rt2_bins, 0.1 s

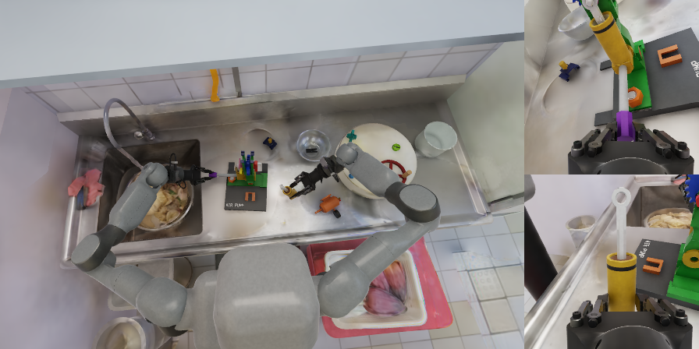R 387 -182 129, -29 75 -59, 95 30 -9, 38. L 526 162 87, 17 -73 -66, -91 13 -38, 22. Camera 75 -44 1285, 34 -2 -94, -10 -100 -2

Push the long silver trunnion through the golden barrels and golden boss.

0 128 128 128 128 128 128 255 127 123 128 128 128 128 255
